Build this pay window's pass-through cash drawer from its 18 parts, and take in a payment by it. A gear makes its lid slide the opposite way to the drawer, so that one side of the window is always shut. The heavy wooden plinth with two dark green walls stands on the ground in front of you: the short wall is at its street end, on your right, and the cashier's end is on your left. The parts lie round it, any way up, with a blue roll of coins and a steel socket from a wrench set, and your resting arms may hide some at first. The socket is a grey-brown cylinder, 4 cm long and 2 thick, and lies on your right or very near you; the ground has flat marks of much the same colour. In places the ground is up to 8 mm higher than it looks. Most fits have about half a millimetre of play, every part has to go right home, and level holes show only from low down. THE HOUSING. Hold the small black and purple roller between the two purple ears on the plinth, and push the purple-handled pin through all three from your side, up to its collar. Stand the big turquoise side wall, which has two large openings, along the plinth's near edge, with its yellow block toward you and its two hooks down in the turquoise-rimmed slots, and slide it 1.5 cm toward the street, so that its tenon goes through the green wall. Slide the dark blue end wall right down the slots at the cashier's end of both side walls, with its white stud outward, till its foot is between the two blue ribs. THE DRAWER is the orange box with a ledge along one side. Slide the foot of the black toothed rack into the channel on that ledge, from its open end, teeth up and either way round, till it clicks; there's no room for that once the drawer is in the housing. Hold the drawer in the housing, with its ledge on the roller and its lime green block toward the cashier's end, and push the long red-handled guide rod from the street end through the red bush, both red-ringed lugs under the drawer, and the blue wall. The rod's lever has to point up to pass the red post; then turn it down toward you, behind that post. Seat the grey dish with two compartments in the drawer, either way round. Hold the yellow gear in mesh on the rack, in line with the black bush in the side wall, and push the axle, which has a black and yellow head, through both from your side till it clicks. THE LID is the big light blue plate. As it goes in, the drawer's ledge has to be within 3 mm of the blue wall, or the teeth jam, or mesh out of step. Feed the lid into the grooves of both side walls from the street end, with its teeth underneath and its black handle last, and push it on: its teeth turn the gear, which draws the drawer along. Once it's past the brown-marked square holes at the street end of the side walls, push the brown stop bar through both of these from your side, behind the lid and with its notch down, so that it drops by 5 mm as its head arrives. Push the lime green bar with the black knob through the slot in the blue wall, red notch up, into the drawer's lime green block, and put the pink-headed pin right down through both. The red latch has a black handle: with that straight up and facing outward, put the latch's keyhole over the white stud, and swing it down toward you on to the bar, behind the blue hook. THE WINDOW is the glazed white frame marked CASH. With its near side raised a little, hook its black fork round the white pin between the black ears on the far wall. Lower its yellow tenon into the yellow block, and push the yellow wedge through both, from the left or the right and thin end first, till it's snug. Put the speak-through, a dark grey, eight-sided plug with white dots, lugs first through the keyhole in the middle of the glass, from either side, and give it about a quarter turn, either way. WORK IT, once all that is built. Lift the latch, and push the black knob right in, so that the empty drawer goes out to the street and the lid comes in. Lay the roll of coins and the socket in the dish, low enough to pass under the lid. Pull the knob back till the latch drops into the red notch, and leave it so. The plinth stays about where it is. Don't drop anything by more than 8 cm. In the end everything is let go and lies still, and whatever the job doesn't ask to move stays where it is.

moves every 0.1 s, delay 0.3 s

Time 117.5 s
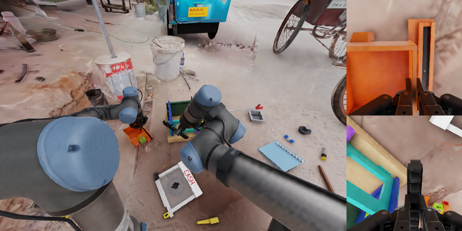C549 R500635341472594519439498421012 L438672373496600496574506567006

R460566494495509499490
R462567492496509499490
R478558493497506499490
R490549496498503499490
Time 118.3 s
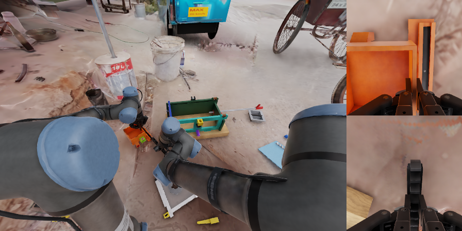C549 R475677339477596514425492434012 L438672373496600496574506567006

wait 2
R499503502
R496505504
R494506507501500499490
R494506507
R496504504
R498503501
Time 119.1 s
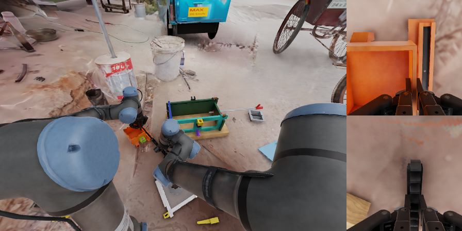C549 R475680339478597514425492434012 L438672373496600496574506567006

hold
hold
hold
hold
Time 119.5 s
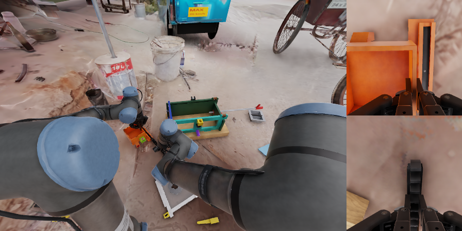C549 R474681341479597514425493434012 L438672373496600496574506567006

hold
R500499501
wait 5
R499500501
R497500503
R496501504
R497501504
R497501503
R497501503
R497501503
R497501503
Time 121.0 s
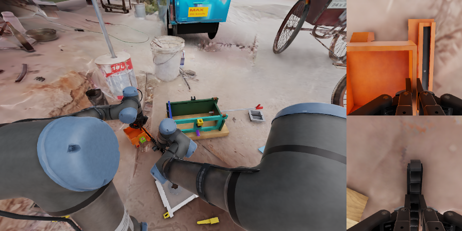C549 R472681342478597514425493434012 L438672373496600496574506567006

R497501503
R497501504
R495501506
R494501507
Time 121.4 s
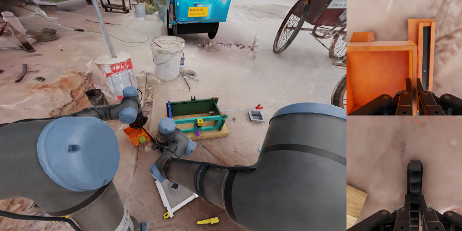C549 R471681343478597514425493434012 L438672373496600496574506567006

R493501508
R493501508
R493501508
R493501508
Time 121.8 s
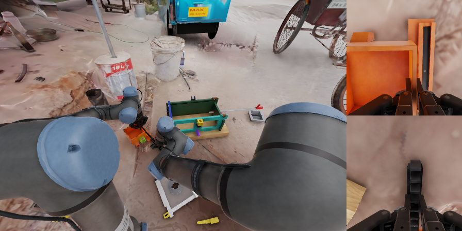C549 R469681346478597514425493434012 L438672373496600496574506567006

R493501508
R493501508
R496501505
R496501505
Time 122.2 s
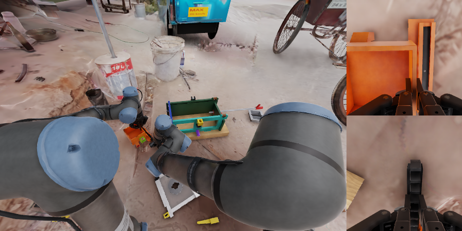C549 R467681349478597514425493434012 L438672373496600496574506567006

R495501506
R493501508
R493501508
R493501508
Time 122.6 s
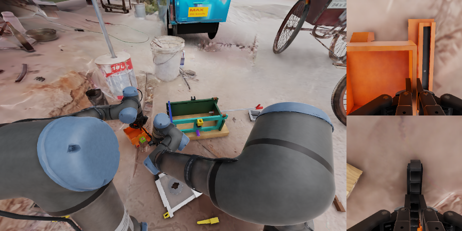C549 R465681351478597514425493434012 L438672373496600496574506567006

R493501508
R493501508
R493501508
R495501505
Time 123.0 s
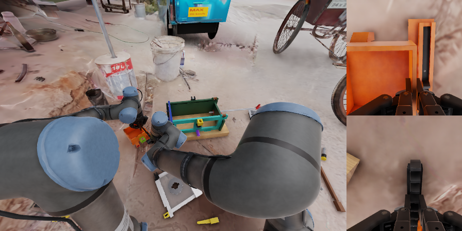C549 R462681354478597514425493434012 L438672373496600496574506567006

R498501502
hold
hold
hold
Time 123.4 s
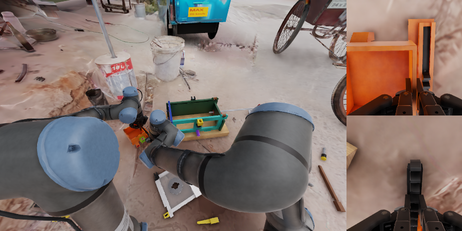C549 R460681356478597514425493434012 L438672373496600496574506567006

R500501500500500500514
R500501500500500500510
R500500499500500500510
hold
R509500490504500504500
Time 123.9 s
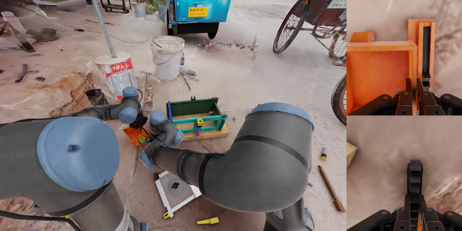C549 R460681356478597514425493434015 L438672373496600496574506567006

R517500481509501508500
R523499474512501511500
R521499474512501511500
R522499475512501511500
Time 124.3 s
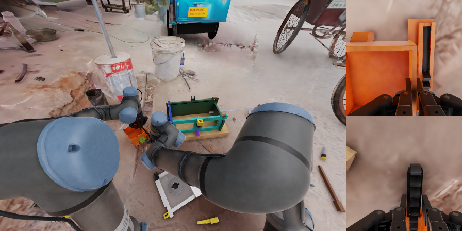C549 R462682354476596517425493434022 L438672373496600496574506567006

R522499475512501511500
R515498483507501507478
R507499491503500503478
R501498498500500500478
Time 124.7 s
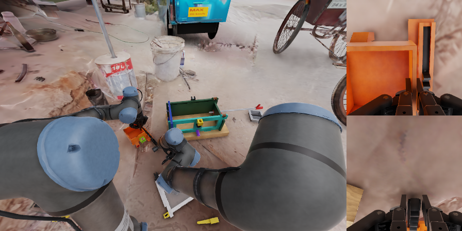C549 R470682345463587531426492434022 L438672373496600496574506567006

R500499499500500500493
hold
hold
hold
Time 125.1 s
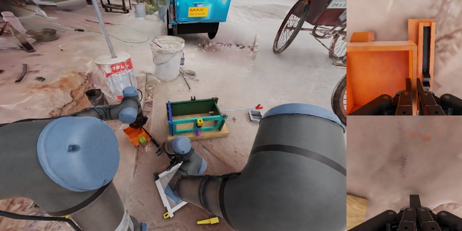C549 R473682341460584535426492434000 L438672373496600496574506567006

hold
R497499503
R495499506
R493500508
R494502508
R494502508
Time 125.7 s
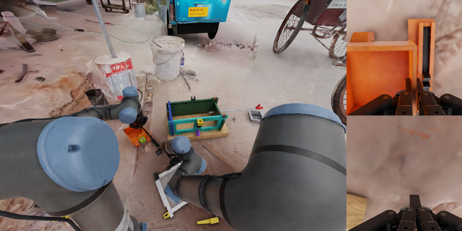C549 R472682342459584535426492434000 L438672373496600496574506567006

R494502508
R494502508
R494502508
R494501508
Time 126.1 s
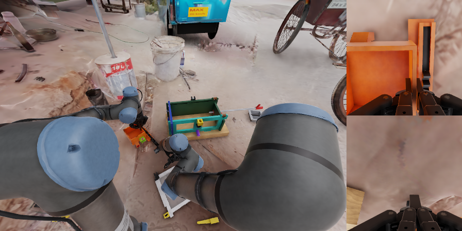C549 R470682345459584535425492434000 L438672373496600496574506567006

R493501508
R493502507
R494502508
R494502508
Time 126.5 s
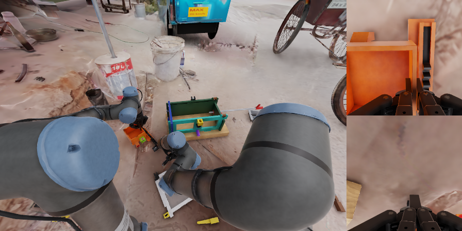C549 R467681348459584535425492434000 L438672373496600496574506567006

R494502508
R494502508
R494502508
R494502508
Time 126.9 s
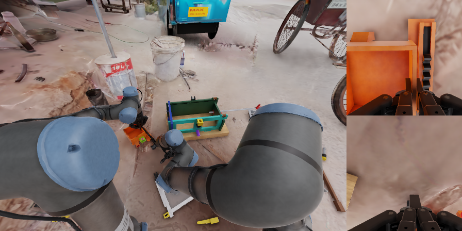C549 R465682351459584535425492434000 L438672373496600496574506567006

R493502507
R494502508
R494502508
R494502508
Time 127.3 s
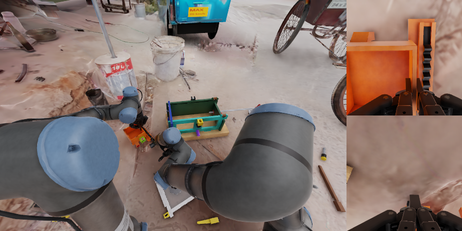C549 R462682353459584535425492434000 L438672373496600496574506567006

R493502508
R493501508
R494502508
R496502506
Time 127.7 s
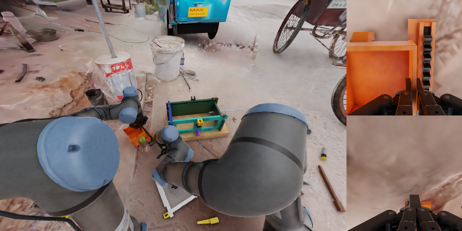C549 R460682356459584535425492434000 L438672373496600496574506567006

R497502504
R497502504
R496502505
R497502504
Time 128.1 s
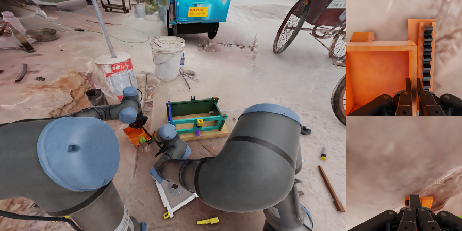C549 R457682359459584535425492434000 L438672373496600496574506567006

R499501502
hold
hold
R512489487 L501486499
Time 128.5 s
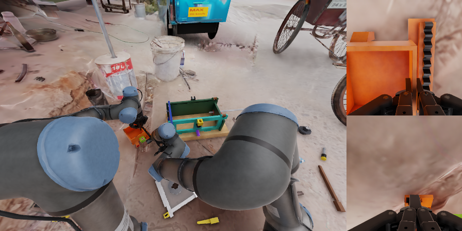C549 R456682360460584535425492434000 L438672373496600496574506567006

R523477474 L501471499
R539464464 L505454509502506500494
R546462464 L511449518503511501494
R556464465 L520450530503519502493
R560468466 L525455534503522502494
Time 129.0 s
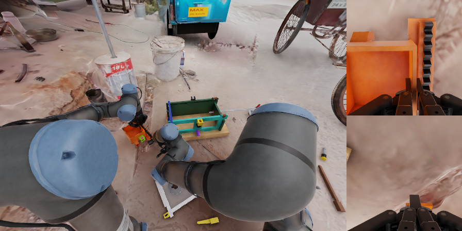C549 R462677354460584535426492434000 L438665373496600496575506566007

R563471467 L530458536503525502494
R562471466 L531458533503525502494
R562471467 L534456530503526503494
R562471467 L534456527503526503494
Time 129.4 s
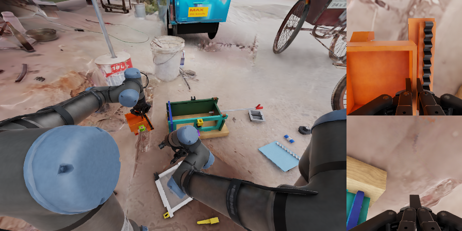C549 R482664342460584535425492434000 L445648383494600501588505547007

R563471468500501500533 L536455524503526503493
R563472469500502501533 L536455522503525503494
R553476493495515505533 L538455519503525503494
R542480517490528508521 L539455516503525503494
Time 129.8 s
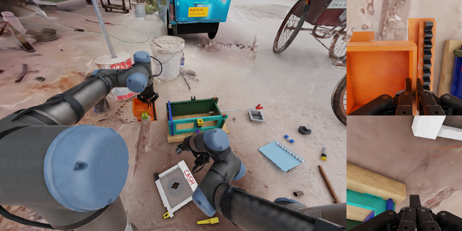C549 R505653330460584535425492434000 L458632394492599507598507516007

R535483534487536510509 L540454513503526504494
R536484533487536510500 L541454510503526504493
R538485532488536511500 L545462506502527504494
R539484530488536512500 L550469502500528503494
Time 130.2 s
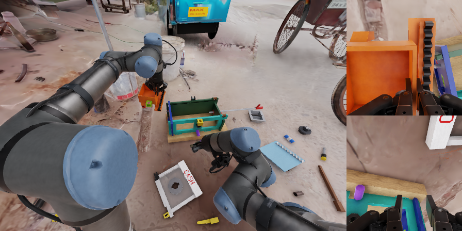C549 R524644329462585538413482453034 L472615401492599513598510484007

R541484529489536512500 L555490496497529502494
R542483527490536512500 L558505492495529502494
R545483525490536512500 L559518488494528501494
R546483524490536512500 L558519487494527501494
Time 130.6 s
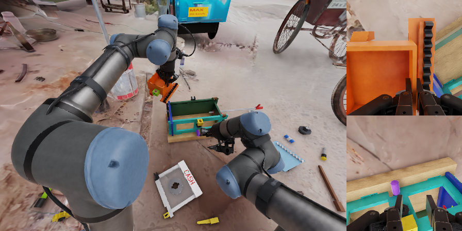C549 R538638341469586541406465500034 L489601402493598517586515451006

R548483522491536513500 L556521484494526500494
R549483520491536513500 L556522483494526500494
R551483517492536513500 L555522480494526499494
R551483515492536513500 L554522479494526500494
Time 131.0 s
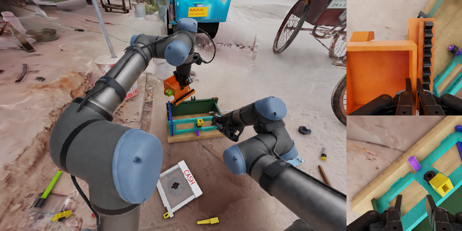C549 R554631350475587543424455546034 L511607398497599511563511423006

R553483512493537513500 L550520478494525500494
R554482510493537513500 L546519479495523500494
R534489506495523508500 L527511487497513499494
R514496503498509504500 L511505495499505499494
